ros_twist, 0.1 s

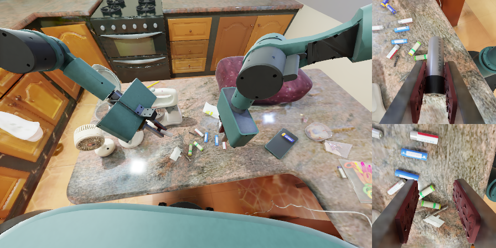R 431 -106 138, 0 1 -100, -98 -22 0, 27. L 396 98 191, -14 -66 -74, -98 21 0, 14. Base. Head 5 57. Camera 211 7 523, 55 4 -84, 9 -100 1

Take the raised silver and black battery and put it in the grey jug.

right_twist: {linear: {x: 0.157, y: -0.198, z: -0.013}, angular: {x: 0.02, y: -0.03, z: 0.71}}
right_gripper: {position: 0.028}
left_twist: {linear: {x: 0.030, y: 0.204, z: 0.093}, angular: {x: 0.91, y: -0.29, z: -1.01}}
left_gripper: {position: 0.000}
cmd_vel: {linear: {x: 0.000, y: 0.000}, angular: {z: 0.00}}
head: {pan: 0.00, tilt: 0.00}
